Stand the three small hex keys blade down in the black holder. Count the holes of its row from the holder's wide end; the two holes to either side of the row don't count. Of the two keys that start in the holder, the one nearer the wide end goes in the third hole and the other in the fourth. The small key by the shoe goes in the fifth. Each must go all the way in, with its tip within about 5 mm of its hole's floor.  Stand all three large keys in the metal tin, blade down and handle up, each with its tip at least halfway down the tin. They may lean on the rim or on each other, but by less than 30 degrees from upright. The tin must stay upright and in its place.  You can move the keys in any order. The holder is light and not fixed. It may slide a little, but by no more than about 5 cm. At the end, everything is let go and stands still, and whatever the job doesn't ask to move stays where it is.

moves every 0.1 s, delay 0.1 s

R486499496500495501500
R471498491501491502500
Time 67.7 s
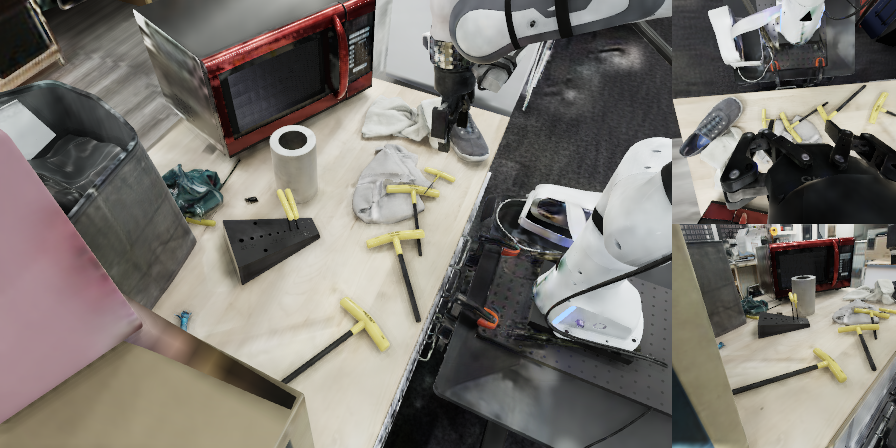C552 R563660424516597484446495416084e644560365

R458497487501487503500
R449496486501485504500
R445496487500484504500
R445497489500484504500
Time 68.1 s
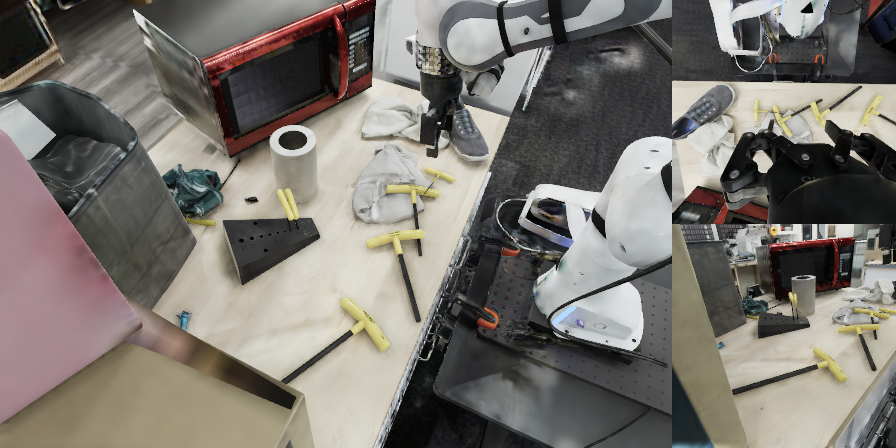C552 R552659419514598488458495410084e641560367

R445498490500484504500
R444499490499484504500
R444499489499484504500
R444500489499484503500
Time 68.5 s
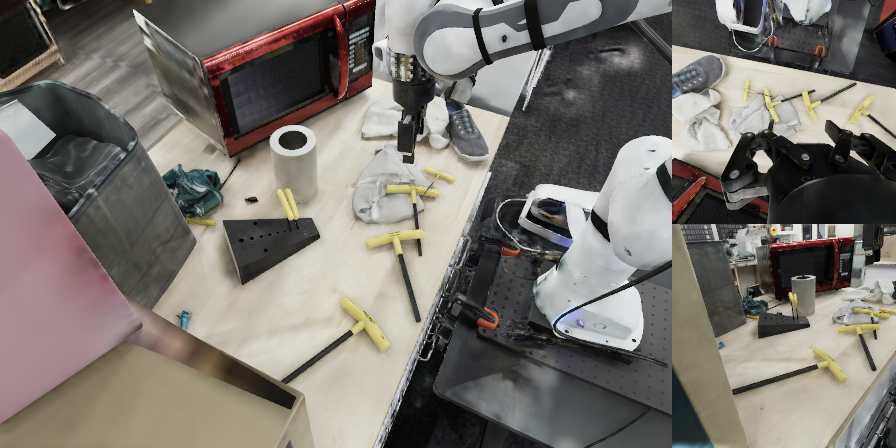C552 R538659415512599491472495404084e634559370

R443500488500483503500
R443500488500484504500
R443501487500484504500
R443502488499484504500
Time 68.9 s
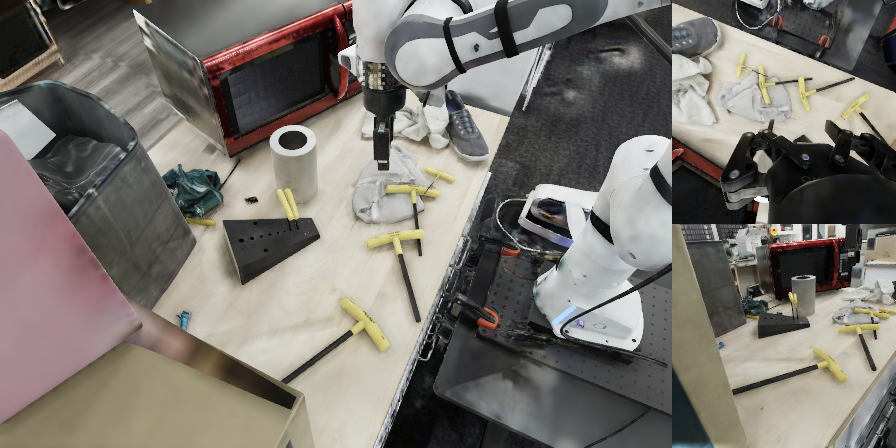C552 R524659411511599494488496401084e625559372

R443502488499484504500
R442503488499483504500
R442503487500483504500
R442503487500484504500
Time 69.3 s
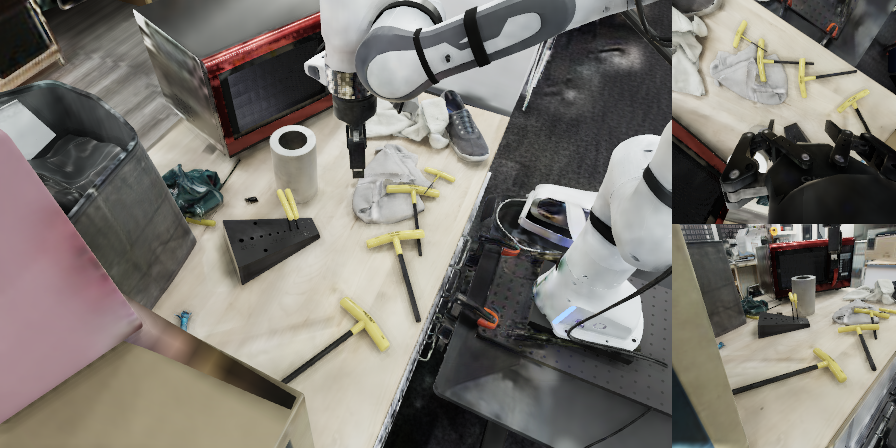C552 R510660407508600496504496400084e616560374

R442504487500484504500
R442504487500484504500
R445505489500484504500
R456504493500488503500
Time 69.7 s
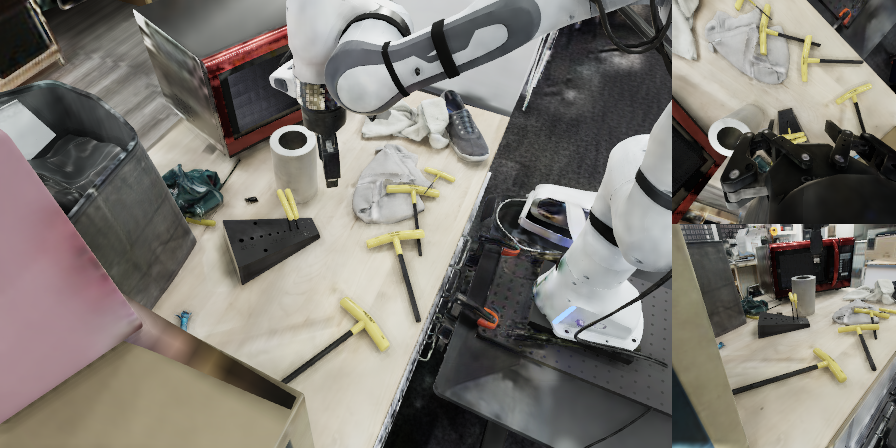C552 R497661402505600498518497402084e607562376

R461503495500489503500
R466502496500490503500
R468501497501491503500
R471501496501492502500
